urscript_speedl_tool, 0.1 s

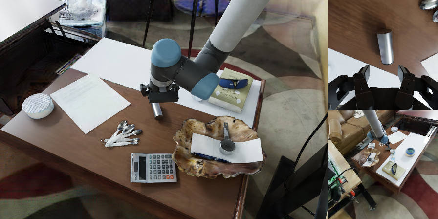R -5 604 578, -7 93 35, -99 -3 -12, 52. Camera 691, 2 76 65, 100 -3 0

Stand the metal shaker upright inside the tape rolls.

speedl(in_tool([0.011, 0.001, -0.008, 0.00, 0.00, 0.00]), a=5)
rq_move(100)
